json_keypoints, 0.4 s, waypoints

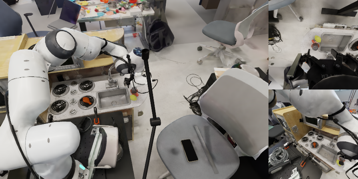R 537 -386 148, 18 5 -98, -12 99 3, 87. Camera -252 -256 1013, 66 -11 -75, -16 -99 0
{"arm": {"points": [515.3, -391.9, 265.6, 543.4, -439.3, 146.3, 530.2, -333.0, 149.1]}}

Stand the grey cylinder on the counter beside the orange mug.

{"arm": {"points": [519.0, -396.7, 266.3, 548.6, -446.2, 148.2, 534.7, -339.9, 148.9]}}
